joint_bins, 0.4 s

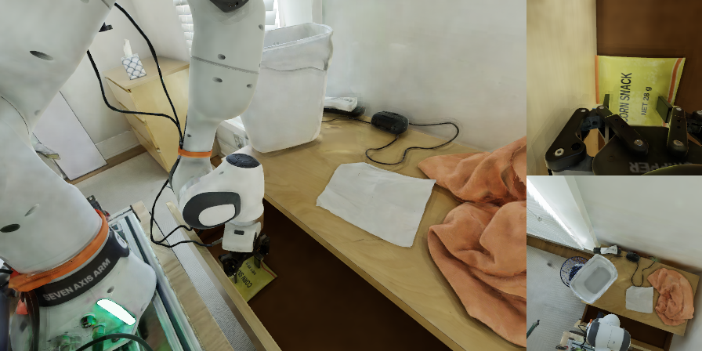R joints -2 53 5 -152 12 193 79, 239 6 -195, -21 1 -98, 98 1 -21, 71. Camera 120 -385 423, 40 68 -61, 79 -60 -15

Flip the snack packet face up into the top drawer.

128 128 128 128 128 128 128 203
